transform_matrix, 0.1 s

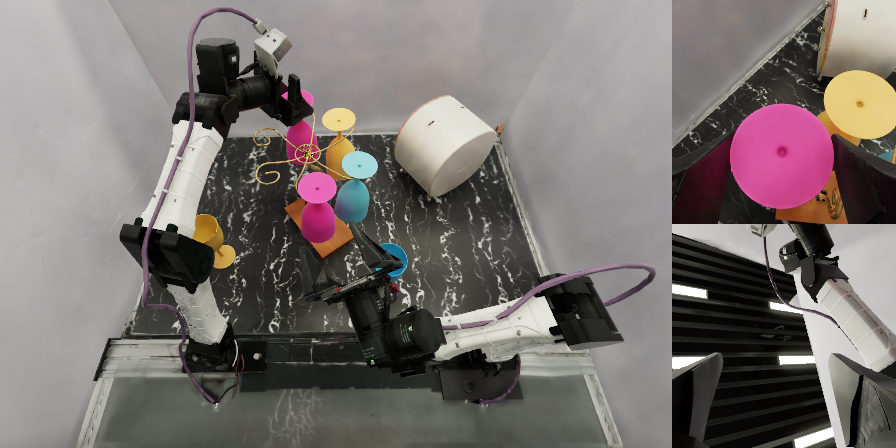R 112 30 395, 92 34 19, -19 82 -54, 88. L 480 105 380, 62 -72 -30, -76 -65 1, 75. Camera -125 10 852, 51 2 -86, 0 -100 -3
right matrix: 0.338 -0.186 0.923 0.112 -0.462 0.821 0.335 0.030 -0.820 -0.539 0.192 0.395; gripper: 0.088
left matrix: 0.198 -0.756 0.624 0.480 -0.221 -0.655 -0.723 0.105 0.955 0.005 -0.297 0.380; gripper: 0.075

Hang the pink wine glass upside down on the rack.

right matrix: 0.338 -0.186 0.923 0.112 -0.460 0.823 0.335 0.029 -0.821 -0.537 0.192 0.396
left matrix: 0.191 -0.756 0.627 0.480 -0.222 -0.655 -0.722 0.104 0.956 -0.001 -0.293 0.379; gripper: 0.056
